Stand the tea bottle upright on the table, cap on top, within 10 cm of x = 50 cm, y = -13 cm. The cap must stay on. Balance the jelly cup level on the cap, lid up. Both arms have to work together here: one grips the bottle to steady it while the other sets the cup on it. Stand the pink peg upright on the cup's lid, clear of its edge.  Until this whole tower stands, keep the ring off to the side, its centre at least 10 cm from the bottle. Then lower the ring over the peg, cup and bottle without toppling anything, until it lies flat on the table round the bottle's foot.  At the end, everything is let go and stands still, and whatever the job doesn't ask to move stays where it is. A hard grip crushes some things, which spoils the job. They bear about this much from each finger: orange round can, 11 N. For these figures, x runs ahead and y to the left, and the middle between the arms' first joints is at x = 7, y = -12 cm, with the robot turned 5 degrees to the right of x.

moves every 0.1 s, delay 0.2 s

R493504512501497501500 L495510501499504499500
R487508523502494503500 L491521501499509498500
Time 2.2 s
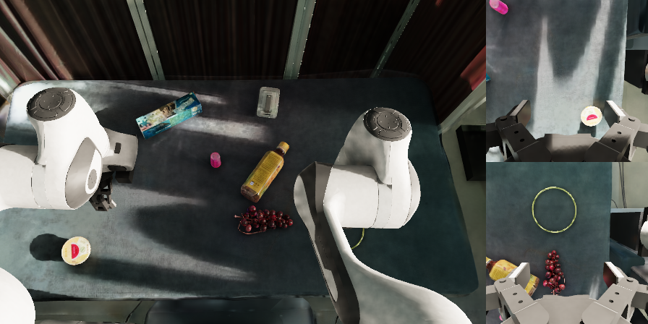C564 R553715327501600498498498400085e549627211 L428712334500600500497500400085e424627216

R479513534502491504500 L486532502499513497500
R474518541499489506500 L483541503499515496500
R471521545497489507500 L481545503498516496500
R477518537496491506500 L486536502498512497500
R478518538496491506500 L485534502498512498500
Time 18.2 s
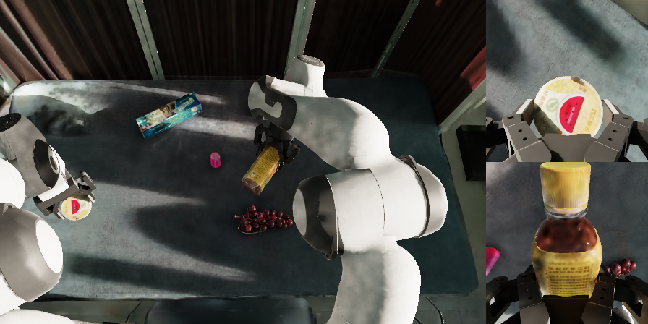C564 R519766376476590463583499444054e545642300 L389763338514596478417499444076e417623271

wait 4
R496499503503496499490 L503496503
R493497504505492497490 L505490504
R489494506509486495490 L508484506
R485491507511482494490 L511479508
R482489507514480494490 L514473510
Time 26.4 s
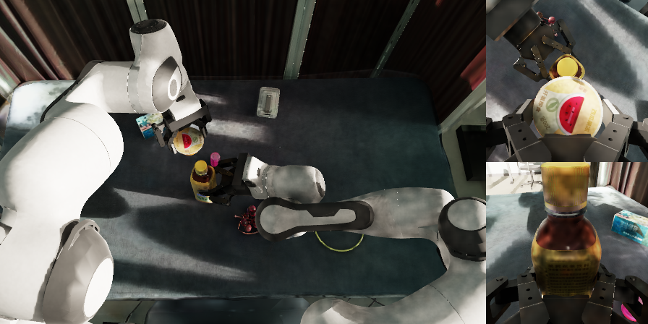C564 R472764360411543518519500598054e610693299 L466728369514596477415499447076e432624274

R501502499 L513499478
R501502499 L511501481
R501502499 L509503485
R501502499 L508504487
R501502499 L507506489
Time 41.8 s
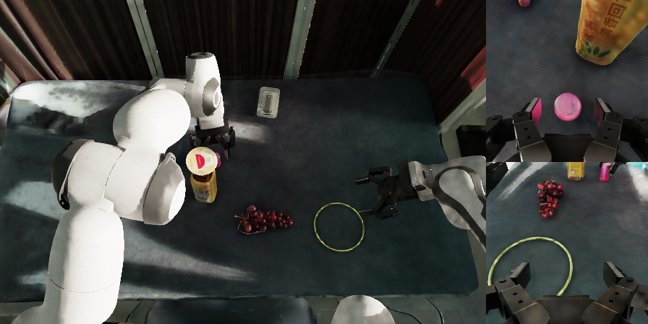C564 R581772352418557498499502600085e631694241 L479781385509589456402500479062e447658316

hold
R501498499
R502498498
R502498497
R502498497
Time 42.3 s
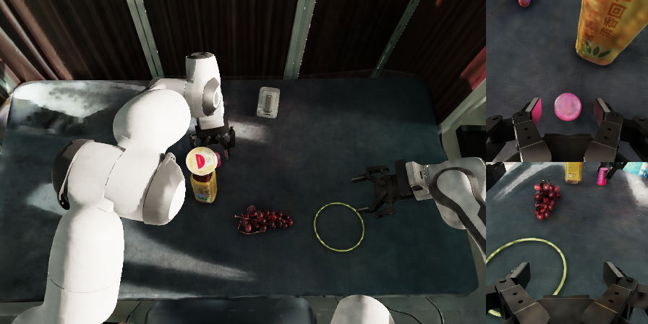C564 R580774354416555499499500600085e632697242 L479781385509589456402500479062e447658316

R502498497
R502498497
R502498497
R502498496
R501499496
R501499496
R500499497
R498499498
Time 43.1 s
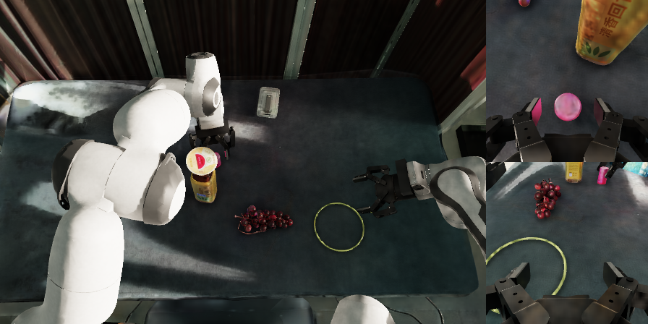C564 R581773354417556499498500600085e632697242 L479781385509589456402500479062e447658316

R498499499
R497499500
R497499500
R497499500
R497499500
R498499500
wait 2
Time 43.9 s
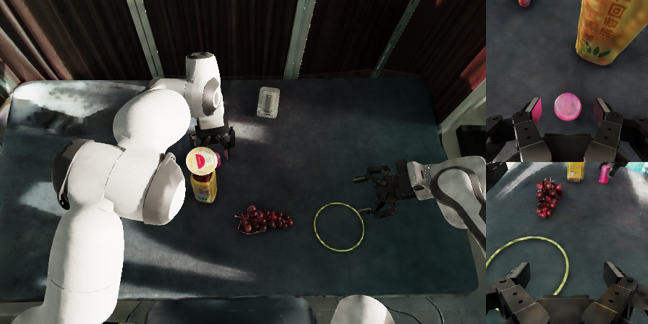C564 R581773353417556498498500600085e632696242 L479781385509589456402500479062e447658316

hold
hold
L500500500500500500460
L500500500500500500460
L500500500500500500460
L500500500500500500471
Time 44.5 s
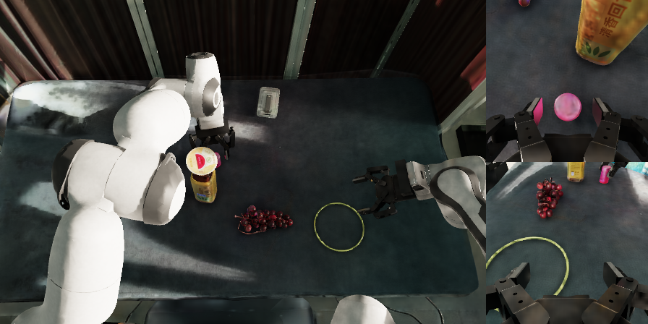C564 R581773353417556498498500600085e632696242 L479781385509589456402500479044e447658316

L500500500500500500485
L500501499500500500486
L500500499500500500486
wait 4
L500489499
L500478499
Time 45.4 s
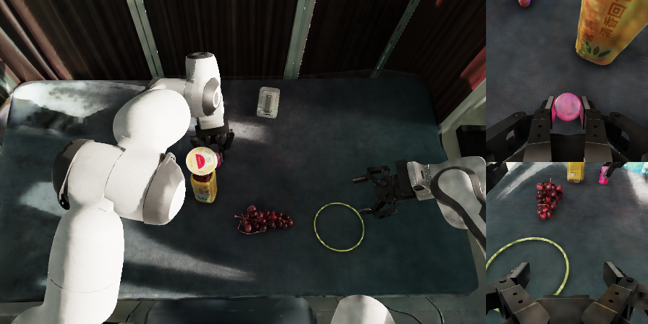C564 R581773353417556498498500600085e632696241 L479781385509589456402500479028e447657316

L500460499
L499443499
L497430498
L495424496
L493423494
L492424493501498502490
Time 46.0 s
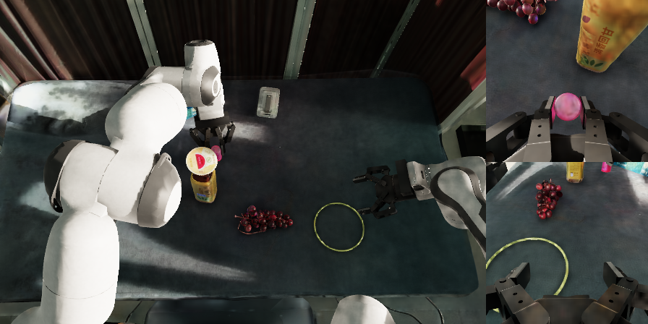C564 R581773353417556498498500600085e632696241 L480765386511589455402502480028e446652312

L490426493501498503490
L489426494501498504490
L484426498501498504490
L480426502501499504490
L473430498501499504490
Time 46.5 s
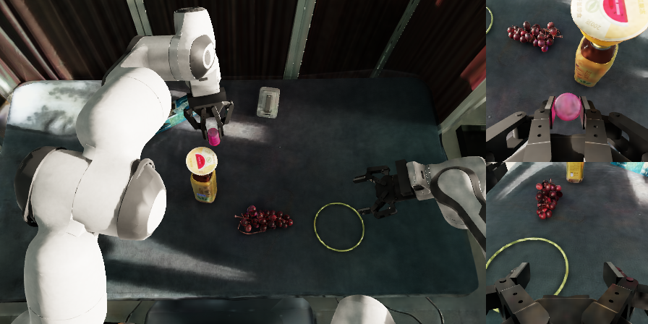C564 R581773353417556498498500600085e632696241 L479738385513588455402503479028e442642305

L467435493501498505490
L472444474502498505490
L479451457502498505490
L487472456502499505490
L492490460501499505490
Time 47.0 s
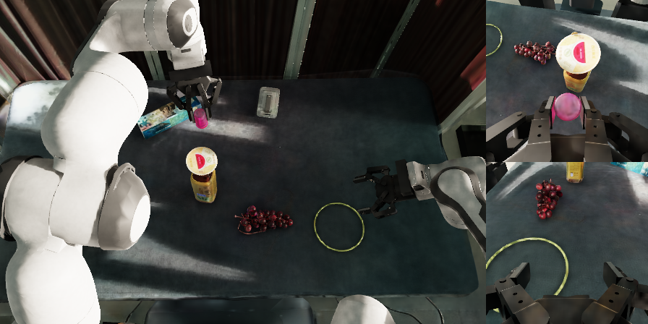C564 R581773353417556498498500600085e632696241 L471713381513588455402504479028e437635297

L494505468501499505490
L496513477501499505490
L497514483502498505490
L497512486503498505490
L497508487504498505490
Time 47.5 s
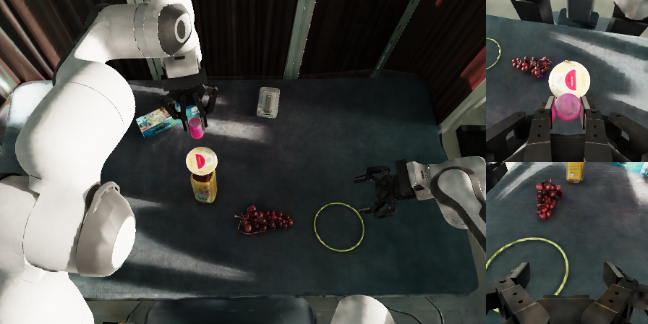C564 R581773353417556498498500600085e632696241 L471713372513587453402503479028e435630290

L497505487504499504490
L497503488504499504490
L497501490504499504490
L497500492504499504490
L496499494504499504490
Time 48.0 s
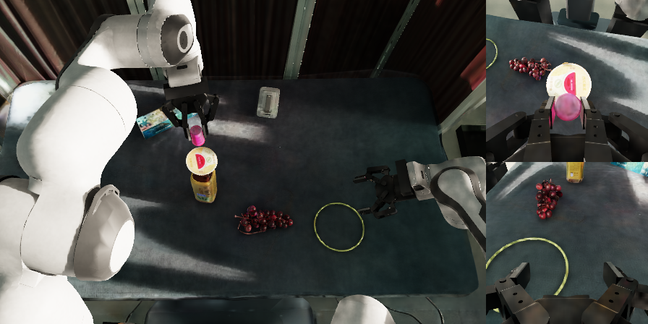C564 R581773353417556498498500600085e632696241 L471716370513587453402503479028e435630288

L496499494504499504490
L496499494503499504490
L497498495502499503490
L498499497
hold
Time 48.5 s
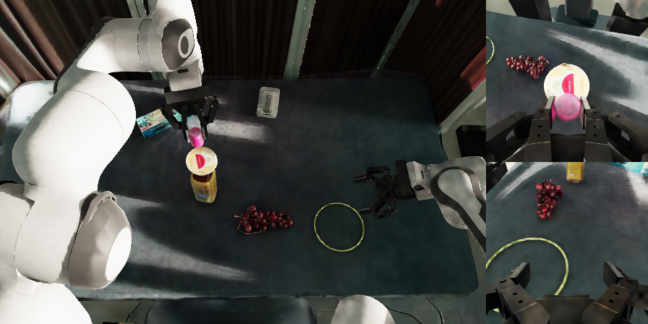C564 R581773353417556498498500600085e632696241 L471715369510589455402500478028e435628286

L500502502
L500502502
L500502503
L501501503
L501501503
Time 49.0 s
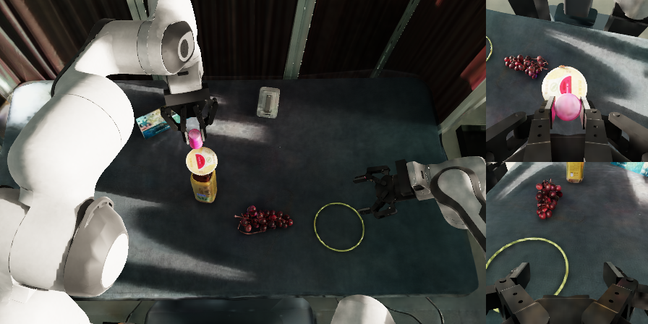C564 R581773353417556498498500600085e632696241 L470715368510589456403500478028e435628284

L501501503
L501501503
L501501503
L502503497
L503504492
L505505487
L506506482
L506506480
L505504478
L503501480
L501500482
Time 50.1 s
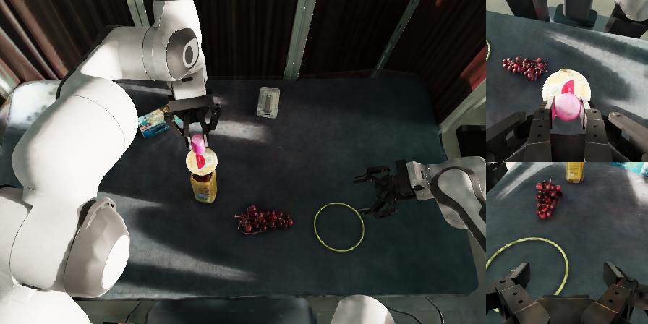C564 R581773353417556498498500600085e632696241 L472719365509589455402498478028e435627284

L501500484
L501502486
L501503488
L501505489
L501502490
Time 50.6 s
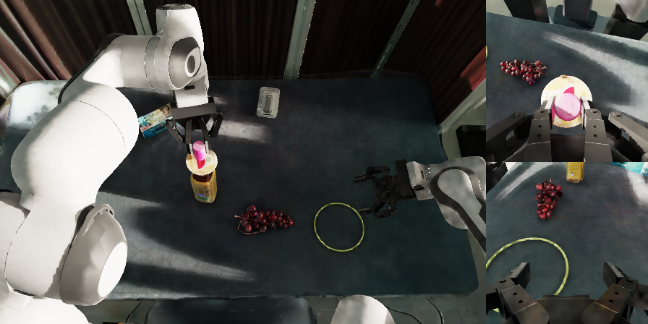C564 R581773353417556498498500600085e632696241 L473721362508589455402498478028e435627282

L501500491
L501497492
L501497492
L501497492
L501497492
L501497492
L501497493
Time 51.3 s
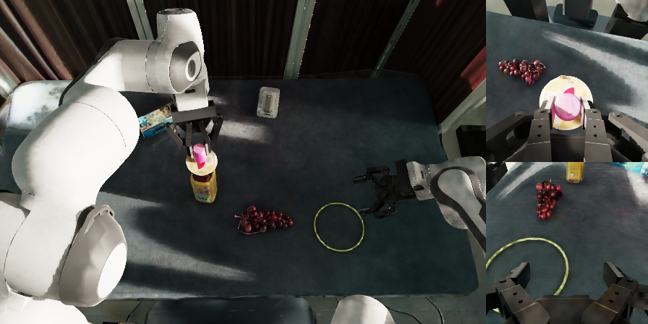C564 R581773353417556498498500600085e632696241 L473722361509589455402498478028e435626281

L502497496
L502498499
L502499501
L501501502
L501501502
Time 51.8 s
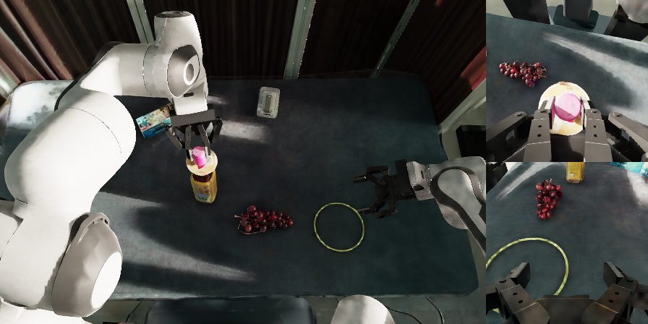C564 R580773353417556498498500600085e632696241 L473721359509589456403499478028e434625279

L500501502
L500501502
L500501502
L500501502
L500501502
L500501502
R500500500500500500460 L500501502500500500534
R500500500500500500460 L500501502500500500534
R500500500500500500460 L500501502500500500534
R500500500500500500465 L500501502500500500522
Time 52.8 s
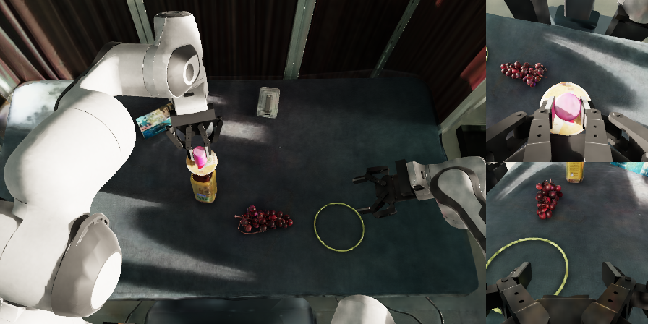C564 R580773353417556498498500600059e632696241 L473721359510589456403500478046e434625279

R500500500500500500480 L500501502500500500510
R500500500500500500492
hold
hold
hold
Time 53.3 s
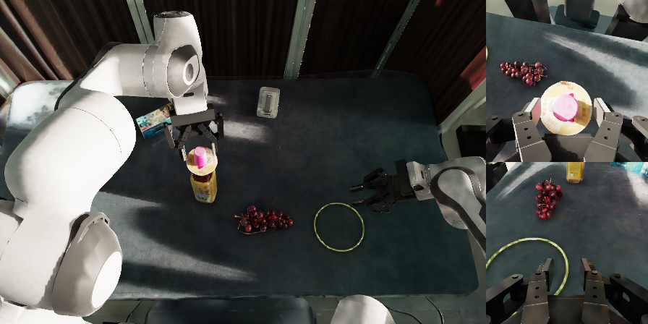C564 R580773353417556498498500600032e632696241 L473722360510589456403500477062e434625279

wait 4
R494506500 L499491503
R488512500 L498482507
R482517500 L497471510
R479521500 L496463512
R481521501 L492457511
R484522502 L487454510
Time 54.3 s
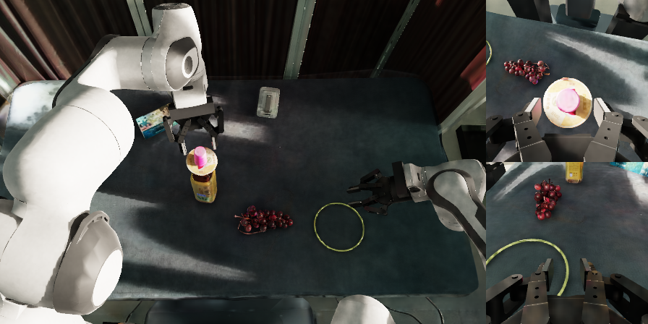C564 R577776353416554499500500600032e632698242 L473715363511590457403501478062e434626279

R490519502500499496500 L486461507
R495517501500498496500 L479464503
R498515501500498496500 L475468498
R500513501500498496500e500497508 L473471495
R501513501500499496500e500497508 L473473493
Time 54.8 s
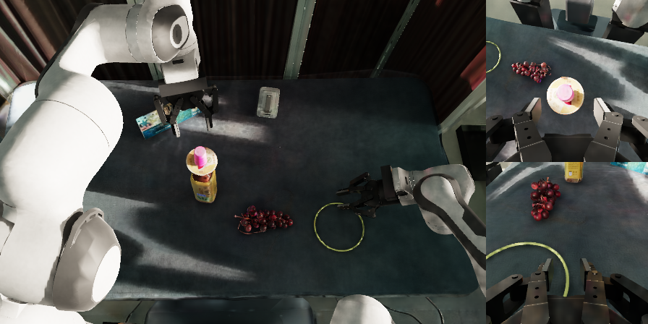C564 R572781353415553500500501600032e632700243 L469700366512589457403501476062e433625280

R501512501501498496500 L477479492
R501511500501498496500 L479481491
R502509500501498496500 L480483490500502502500
R502509500500498496500 L480484490500503502500
R502508500500497496500 L481485490500503502500
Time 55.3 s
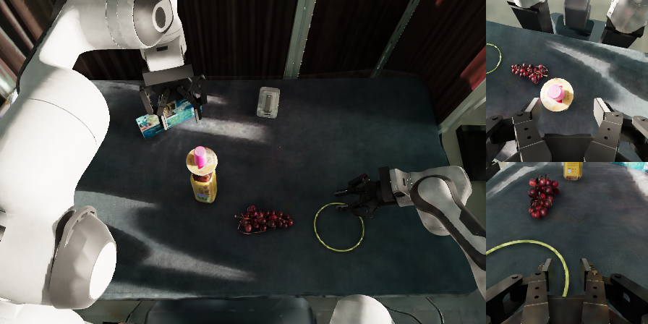C564 R571782353415553500501501600032e632700243 L464694366513589456403502476062e432625279

R501509500500497496500 L481486490500502503500
R502509500500497496500 L482486490500502503500
R502509500500497496500 L482487490501502503500
R503509500501498496500 L482487491501502503500
R503509500501498496500 L484489491501502502500
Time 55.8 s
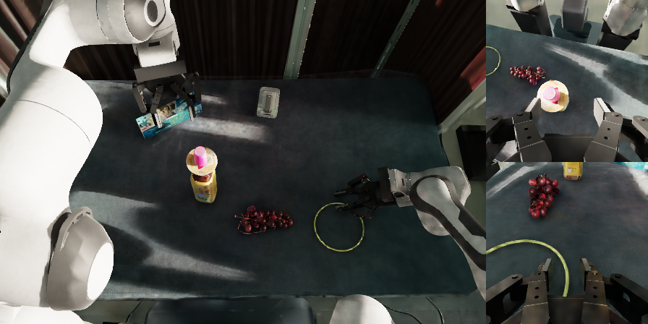C564 R571783353415553500501501600032e632701244 L462691365513589456403502476062e431625279

R504508500501498496500 L485491491500502502500
R503508500500497496500 L487493491500502502500
R503507500500498496500 L488494491500502503500
R503505501500498497500 L489495492500502503500
R503504501 L489495492500502503500
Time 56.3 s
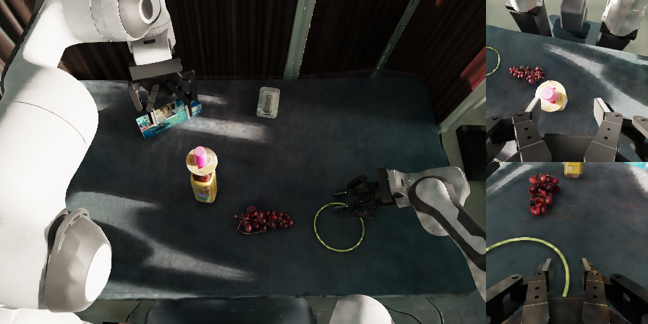C564 R571784353416554499499500600032e632701244 L460690365512589456403502476062e431625278

R504502500 L491495493
R504502500 L494496494
R504501500 L497498496
R503500499 L499501497
R501500498 L501503498
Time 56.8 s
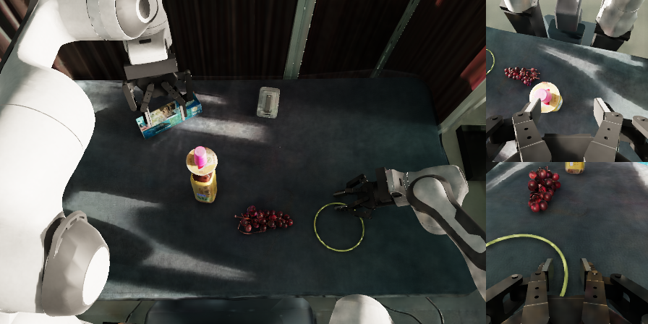C564 R571785354417555499499500600032e632701245 L457688363510589456403500478062e430624277

R500500498 L501504498
R500499498 L501503500
R500499498 L500502501
R500499498
R500499498 L500500502
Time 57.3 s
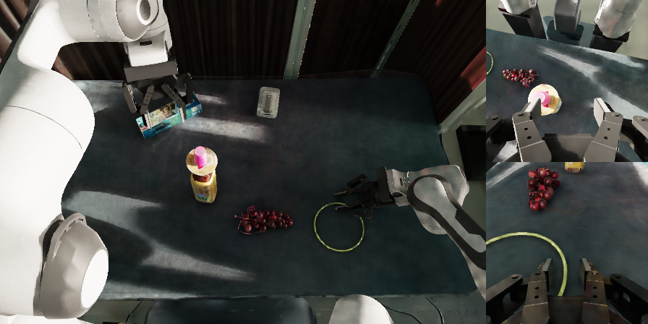C564 R572785354417556499499500600032e632700245 L457688362509589455402499478062e430624276

L501500502
L501500502
hold
hold
hold
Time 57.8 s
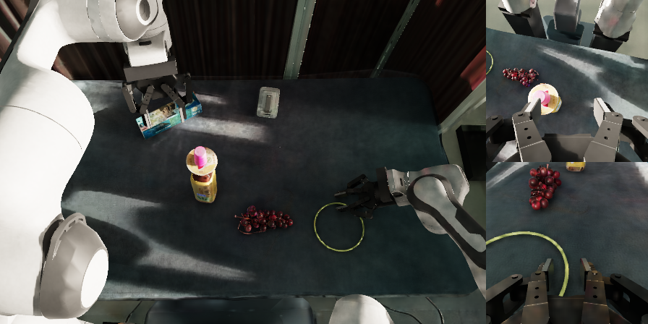C564 R572785353417556498498500600032e632700245 L457689363510589455402499478062e430624276

hold
hold
R499499500500500500468
R499499500500500500468
R499499500500500500470
R499500500500500500486
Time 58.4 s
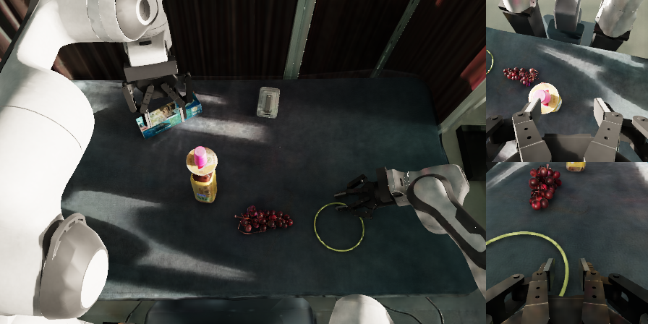C564 R572785353417556498498500600014e632700245 L457688363510589456402499478062e430624276

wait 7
R500488500
R500477500
R496458500
R492443500499499500496
R488433498498499500496
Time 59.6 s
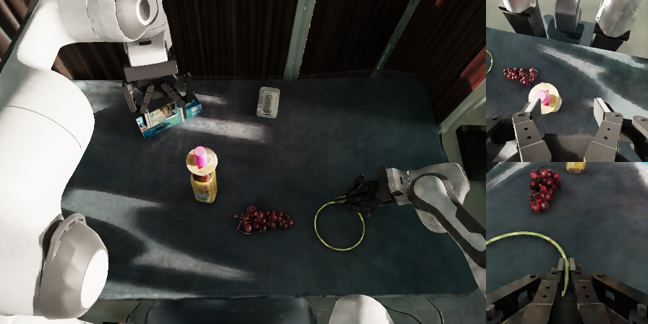C564 R571780355417556498497499600005e632697245 L458688363510589456402499478062e430624276

R485431497498498500496
R483431497497498500496
R482432497497498500496
R482432498497498500496
R482432499498497500496
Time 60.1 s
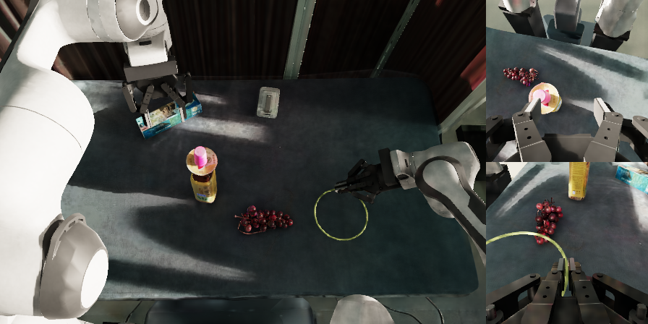C564 R565755356418556494491498600005e631689244 L458688363510589456402499478062e430624276

R481432499498497501496
R480432500498497501496
R475433503497497500496e493473508
R470434505497497500496e493473513
R463438509497497500496
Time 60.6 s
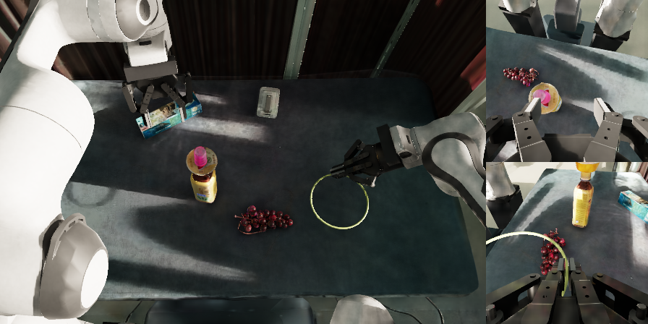C564 R557733356418556489485498599005e629681246 L457688363510589456402499478062e430624276

R459441512497496499496
R453447515497496499496
R450451518497496500496
R453461520498498500496
R458469521498499500496
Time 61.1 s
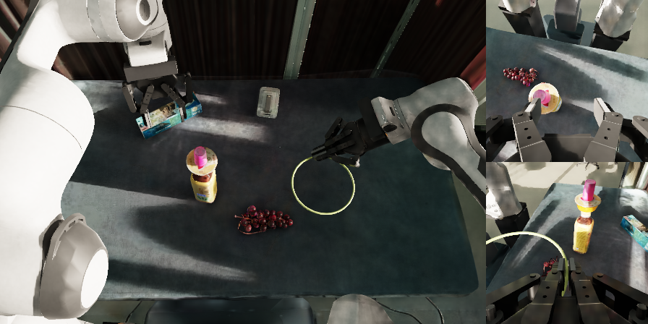C564 R539712358419556482477499597005e626674255 L457689363510589456402499478062e430624276

R462475522
R478481517
R477483517498502501496
R474484518498502502496
R468484520498502502496
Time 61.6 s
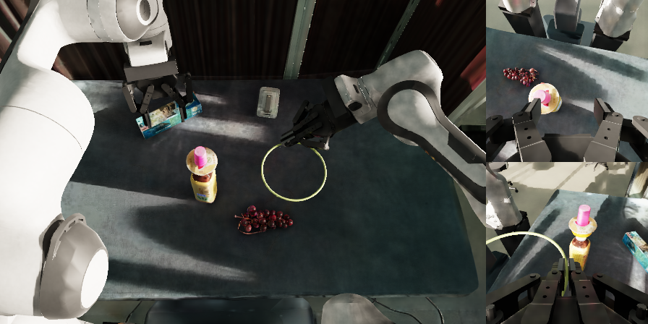C564 R522706362421557478472499596005e622670267 L458689363510589456402499478062e430624276

R461485522498501501496
R458487523
R460489524498501501496
R461491525498502501496
R462492525497502501496
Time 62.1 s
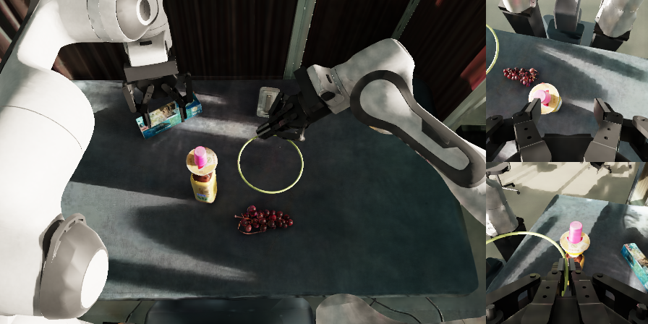C564 R504703366421557475469498595005e617669279 L458689363510589456402499478062e430624276

R465492524497502501496
R464493524497502500496
R462493525498502500496
R466493524498503500496
R466495524498503501496
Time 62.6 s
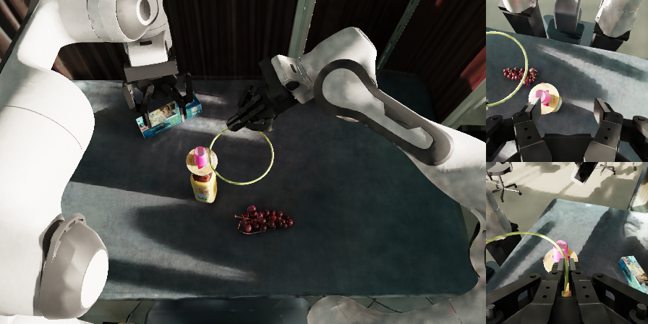C564 R489703370422557473466498594005e609668290 L458689363510589456402499478062e430624276

R470497523497503501496
R474498522497503501496
R481498520497503501496
R486499518497504501496
R491500517497504500496
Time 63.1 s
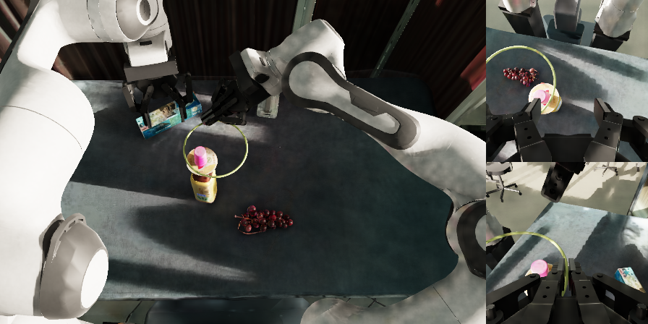C564 R475704374423557471464498593005e601668299 L458689363510589456402499478062e430624276

R493500516497505500496
R495500515497505500496
R495500514498505500496
R496500514498504500496
R496501514498504500496
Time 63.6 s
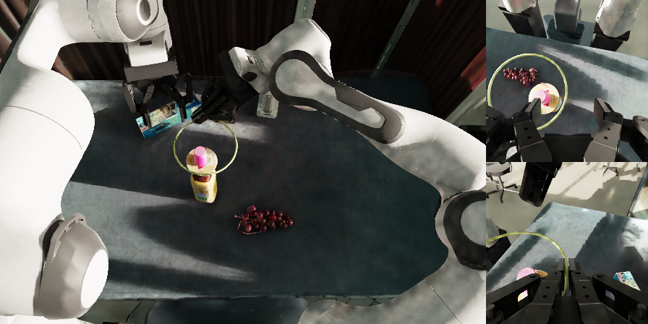C564 R471705375423557471464499593005e598668302 L458689363510589456402499478062e430624276

R496501514498504500496
R498500514498504500496
R500498513498504500496
R502497512498504500496
R504496512498505500496
